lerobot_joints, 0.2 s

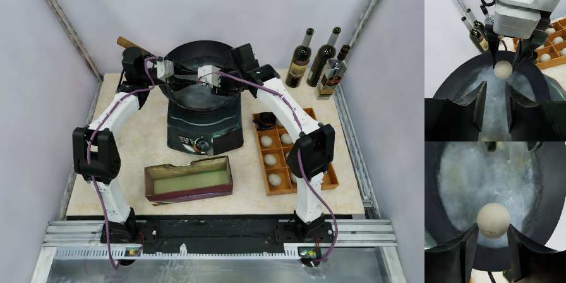R joints 28 114 115 -43 -21 -63, 470 -23 239, 44 65 -63, 84 -5 53, 41. L joints -9 109 89 17 75 28, 457 64 299, 9 -100 -1, -91 -8 -42, 28. Camera -154 -25 959, 48 3 -88, 0 -100 -4
{"right_j1.pos": 28.3, "right_j2.pos": 114.2, "right_j3.pos": 115.1, "right_j4.pos": -43.3, "right_j5.pos": -20.9, "right_j6.pos": -62.9, "right_grip.pos": 47, "left_j1.pos": -9.5, "left_j2.pos": 109.1, "left_j3.pos": 89.4, "left_j4.pos": 16.6, "left_j5.pos": 74.9, "left_j6.pos": 28.1, "left_grip.pos": 32}

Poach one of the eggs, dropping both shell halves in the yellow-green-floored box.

{"right_j1.pos": 28.4, "right_j2.pos": 115.1, "right_j3.pos": 117.5, "right_j4.pos": -44.2, "right_j5.pos": -20.9, "right_j6.pos": -63.4, "right_grip.pos": 34, "left_j1.pos": -9.5, "left_j2.pos": 109.1, "left_j3.pos": 89.4, "left_j4.pos": 16.6, "left_j5.pos": 74.9, "left_j6.pos": 28.1, "left_grip.pos": 66}
